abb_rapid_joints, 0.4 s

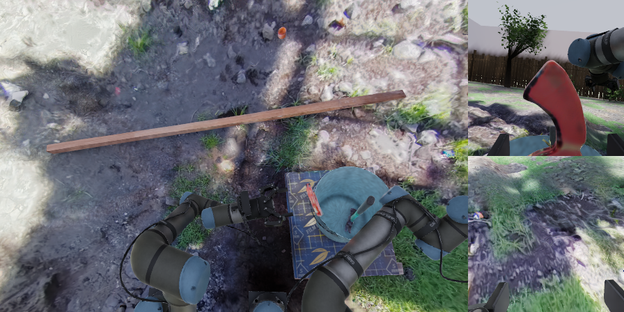R joints -137 -109 -81 -51 43 53, 230 -957 541, -33 -75 -57, -92 40 0, 88. L joints -109 -118 -115 69 31 -22, 392 -299 508, 18 -97 17, -98 -16 13, 88. Camera 149 -199 1563, 36 9 -93, 3 -100 -9
T_ROB_R: MoveAbsJ [-137.4,-109.0,-80.7,-51.0,42.9,52.5], vmax, fine, tool0;
T_ROB_R: g_MoveTo 87.6;
T_ROB_L: MoveAbsJ [-109.0,-118.0,-115.0,69.0,31.0,-21.6], vmax, fine, tool0;
T_ROB_L: g_MoveTo 87.6;

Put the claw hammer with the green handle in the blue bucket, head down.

T_ROB_L: MoveAbsJ [-104.7,-116.1,-116.3,70.9,26.9,-24.3], vmax, fine, tool0;
T_ROB_L: g_MoveTo 87.3;
